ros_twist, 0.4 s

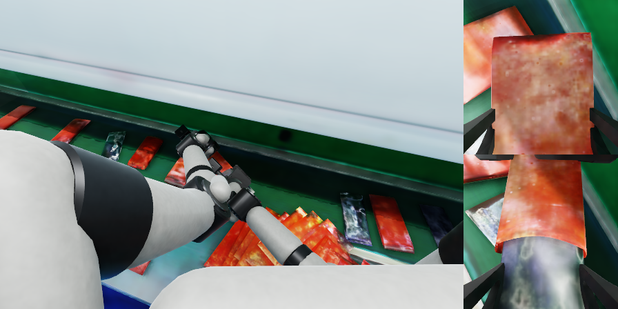R 539 71 104, 77 19 -61, 54 -72 44, 68. L 668 162 103, 64 -1 -77, 51 -74 44, 78. Base. Camera 65 60 720, 70 0 -72, -1 -100 0

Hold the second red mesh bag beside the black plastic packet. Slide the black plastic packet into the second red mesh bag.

right_twist: {linear: {x: 0.012, y: 0.017, z: -0.007}, angular: {x: 0.02, y: 0.02, z: -0.01}}
right_gripper: {position: 0.027}
left_twist: {linear: {x: 0.000, y: 0.001, z: 0.000}, angular: {x: 0.00, y: 0.00, z: 0.00}}
left_gripper: {position: 0.038}
cmd_vel: {linear: {x: 0.000, y: 0.000}, angular: {z: 0.000}}
